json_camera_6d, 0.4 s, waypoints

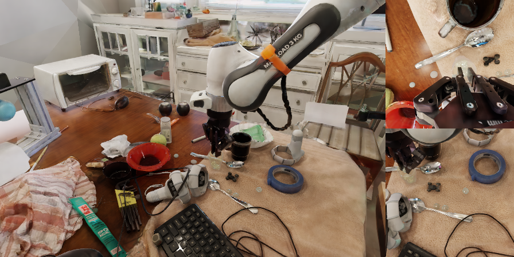R 78 77 755, -1 85 52, 57 43 -70, 16. Camera 538, 0 -85 -52
{"arm": {"position": [0.078, 0.077, 0.755], "rotation": [0.823, -0.285, 0.492, 0.568, 0.434, -0.699], "gripper": 0.016}}

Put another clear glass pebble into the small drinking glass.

{"arm": {"position": [0.079, 0.067, 0.750], "rotation": [0.810, -0.303, 0.502, 0.586, 0.422, -0.692], "gripper": 0.000}}
